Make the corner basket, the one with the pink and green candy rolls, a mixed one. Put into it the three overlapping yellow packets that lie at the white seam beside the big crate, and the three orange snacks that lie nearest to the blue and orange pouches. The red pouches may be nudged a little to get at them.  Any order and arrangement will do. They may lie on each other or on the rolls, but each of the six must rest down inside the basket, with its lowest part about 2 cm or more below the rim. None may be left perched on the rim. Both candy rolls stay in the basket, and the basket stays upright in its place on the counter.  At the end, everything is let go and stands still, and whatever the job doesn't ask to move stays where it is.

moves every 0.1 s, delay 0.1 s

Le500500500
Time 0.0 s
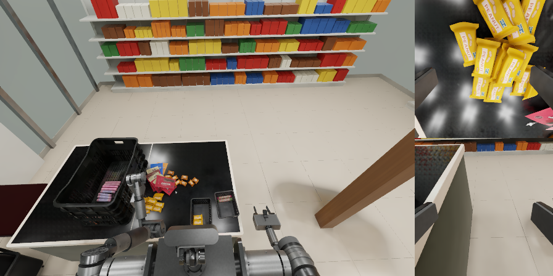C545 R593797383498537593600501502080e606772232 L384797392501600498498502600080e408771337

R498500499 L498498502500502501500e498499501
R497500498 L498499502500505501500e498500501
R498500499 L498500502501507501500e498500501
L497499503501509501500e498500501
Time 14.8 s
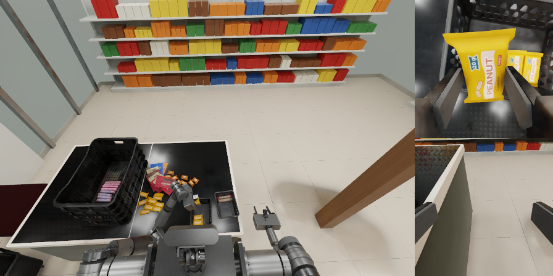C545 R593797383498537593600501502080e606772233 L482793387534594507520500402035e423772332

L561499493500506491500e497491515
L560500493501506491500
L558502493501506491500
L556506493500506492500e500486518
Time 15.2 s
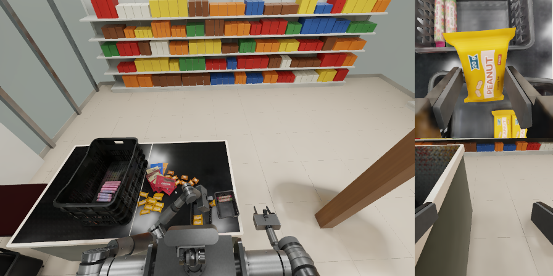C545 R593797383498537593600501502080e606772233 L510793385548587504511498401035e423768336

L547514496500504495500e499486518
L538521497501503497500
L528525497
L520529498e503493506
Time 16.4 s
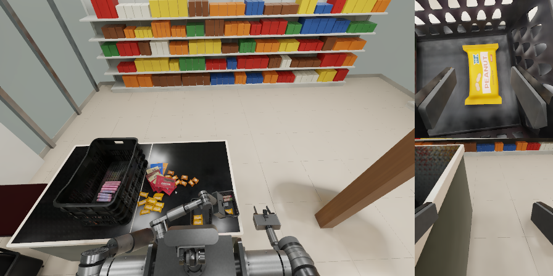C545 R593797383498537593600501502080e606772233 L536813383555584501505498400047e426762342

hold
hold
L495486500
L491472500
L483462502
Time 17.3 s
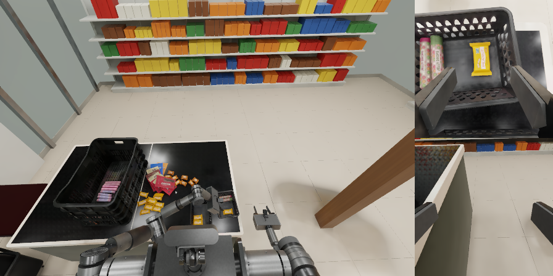C545 R593797383498537593600501502080e606772233 L524791382555584500505497400046e419761347

L470467503
L483481503
L496495502
hold
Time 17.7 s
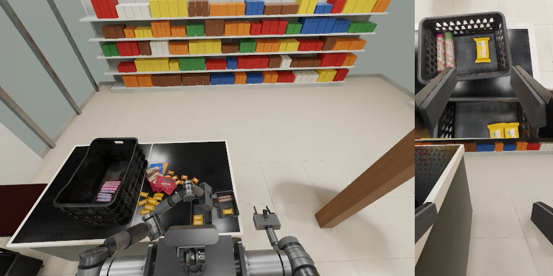C545 R593797383498537593600501502080e606772233 L515780382555583501505498400046e414759350

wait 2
L494501507501499500500e498501500
L479503525504498503500e494502500
L457507546507496507500e491502500
L434509562509493510500e486504500
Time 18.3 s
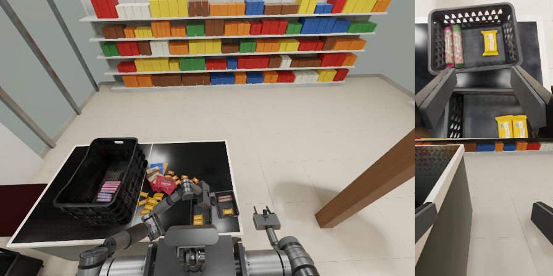C545 R593797383498537593600501502080e606772233 L508781389552585505507502400046e412760350

L410512569508491514500e482505499
L389514567506490517500e480505499
L372514557504489519500e477506498
L362514539500488520500e477506497
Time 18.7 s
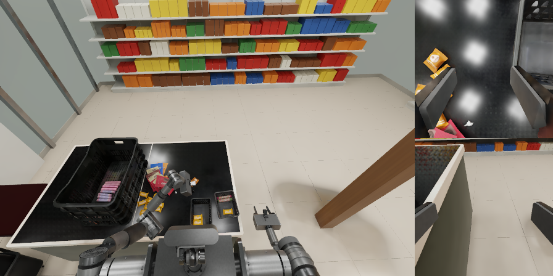C545 R593797383498537593600501502080e606772233 L466787415529594520516516403046e405762349

L359514519495488519500e477506496
L365512499491488517500e479505496
L378509480488488515500e481505495
L398506470488489511500e483504495
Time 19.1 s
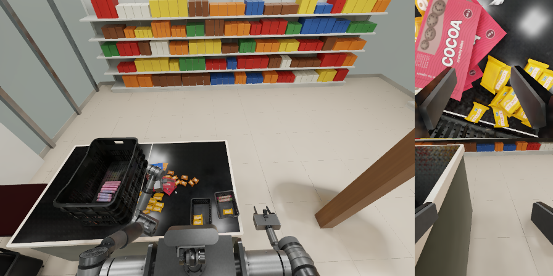C545 R593797383498537593600501502080e606772233 L407793418498599512527512405046e396764347

L422504468489491507500e486503496
L445502472490493505500e490502497
L469501483494496502500e494501499
L489500494e498501499
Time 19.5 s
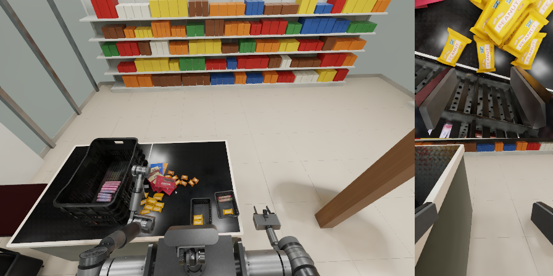C545 R593797383498537593600501502080e606772233 L377794405488599495537500407046e391766345

L498500499
hold
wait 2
L499510499
L498520498
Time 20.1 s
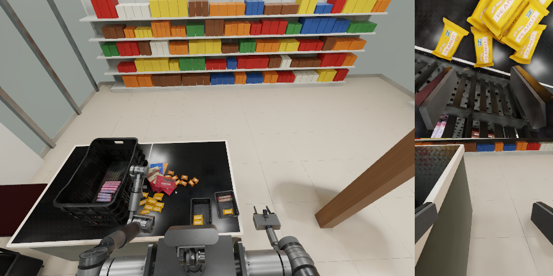C545 R593797383498537593600501502080e606772233 L375795405488599495538500407046e390766345

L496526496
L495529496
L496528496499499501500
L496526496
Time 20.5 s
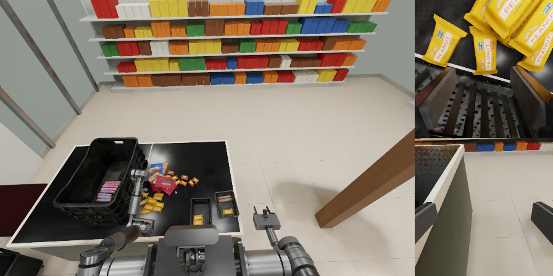C545 R593797383498537593600501502080e606772233 L374805404488599495538500407046e389770340

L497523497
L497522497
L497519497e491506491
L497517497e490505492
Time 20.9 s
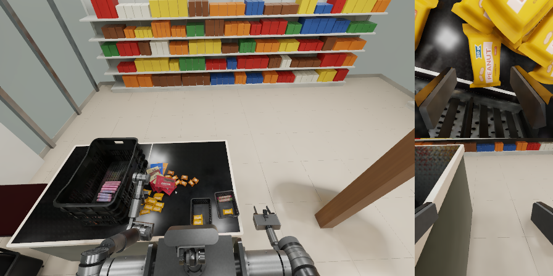C545 R593797383498537593600501502080e606772233 L373815403487599495539500408046e389773336

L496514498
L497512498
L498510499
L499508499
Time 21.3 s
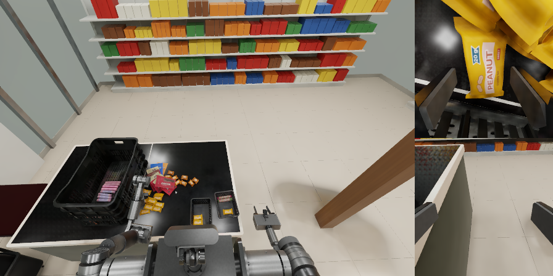C545 R593797383498537593600501502080e606772233 L371820403487599494539500408046e386775334

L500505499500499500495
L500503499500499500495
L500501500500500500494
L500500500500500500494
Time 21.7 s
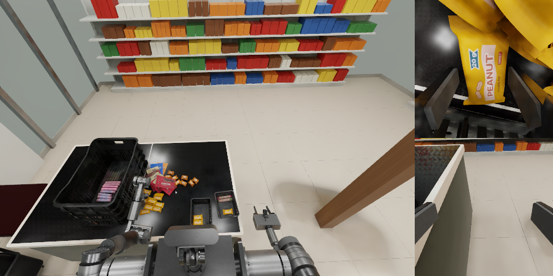C545 R593797383498537593600501502080e606772233 L371822402487599494539500408041e386775333

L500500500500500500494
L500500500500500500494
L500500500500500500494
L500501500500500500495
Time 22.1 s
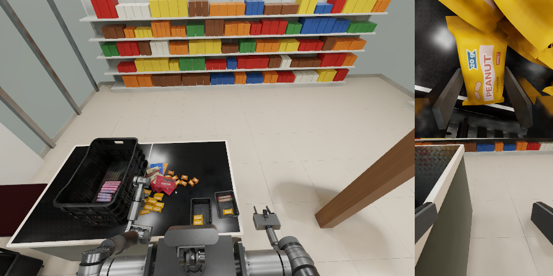C545 R593797383498537593600501502080e606772233 L371822402487599494539500408035e386775333

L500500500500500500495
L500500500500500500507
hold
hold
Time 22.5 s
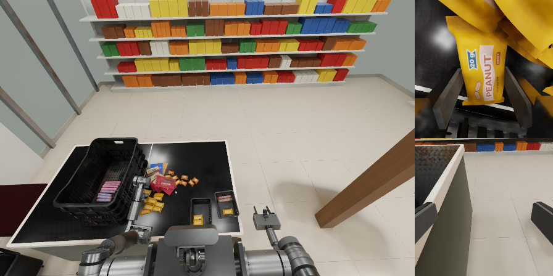C545 R593797383498537593600501502080e606772233 L371822403487599494539500408035e386775333

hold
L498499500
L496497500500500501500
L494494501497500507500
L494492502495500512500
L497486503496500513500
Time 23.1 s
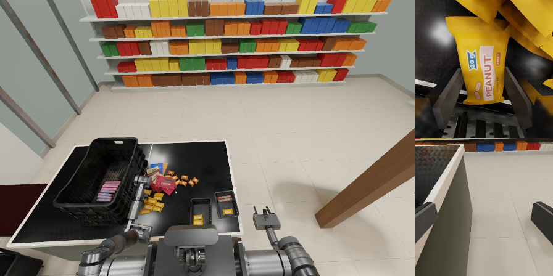C545 R593797383498537593600501502080e606772233 L369821402481598491540499408035e386774335

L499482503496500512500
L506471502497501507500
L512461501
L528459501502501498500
